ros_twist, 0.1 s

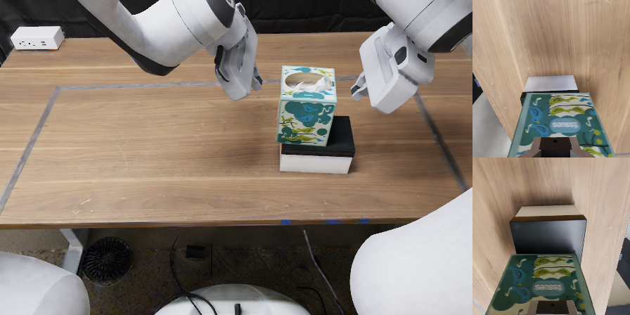R 468 -267 202, 5 52 -85, -99 12 2, 0. L 499 -63 209, -8 -52 -85, 99 -15 -1, 0. Camera -127 -16 695, 66 0 -76, -2 -100 -2

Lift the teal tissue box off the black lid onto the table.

right_twist: {linear: {x: -0.003, y: -0.005, z: -0.007}, angular: {x: 0.00, y: 0.00, z: 0.00}}
right_gripper: {position: 0.000}
left_twist: {linear: {x: 0.001, y: 0.006, z: -0.008}, angular: {x: 0.00, y: 0.00, z: 0.00}}
left_gripper: {position: 0.000}
